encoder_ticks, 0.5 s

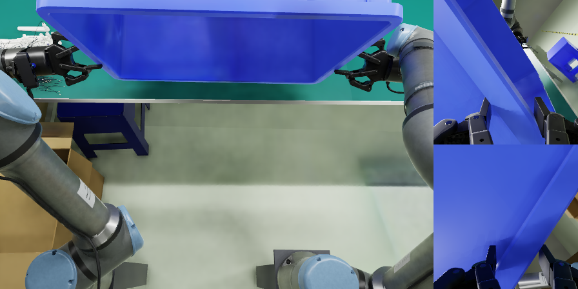R joints -111 -117 -88 -131 167 -30, 541 -377 957, 15 98 -9, -62 2 -78, 47. L joints -52 -118 -90 -155 32 233, 540 269 958, 11 -99 2, -62 -8 -78, 47. Camera 20 -44 1694, 36 -1 -93, 1 -100 2
787,719,1045,555,3948,1710,47,1456,705,1030,285,2411,4695,47

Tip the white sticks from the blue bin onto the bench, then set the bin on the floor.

776,758,980,576,3936,1728,24,1485,747,961,316,2438,4667,24
